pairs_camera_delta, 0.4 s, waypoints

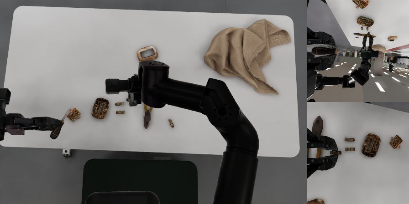R -89 -12 1293, -27 22 94, -8 -98 21, 11. L -322 75 1111, 99 -1 13, 12 -34 -93, 18. Camera 1291, 0 -20 -98

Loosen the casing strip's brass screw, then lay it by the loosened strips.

R: position x=+4 y=-4 z=+11 rotation rx=+0.4 ry=+0.4 rz=+0.9 grip=-11 | L: position x=-2 y=+4 z=-3 rotation rx=-0.2 ry=-1.0 rz=+0.3 grip=-18
